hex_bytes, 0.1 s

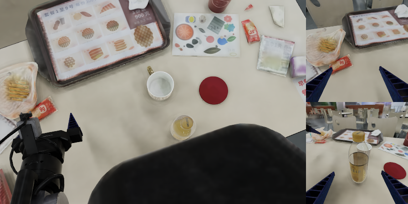R 124 760 36, -61 26 75, 78 0 63, 103. L -274 772 111, -14 58 80, 98 -1 18, 103. Camera 885, 0 98 20, 100 0 0

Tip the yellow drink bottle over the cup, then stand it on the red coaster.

7F180D860800800800000800800800800800800000
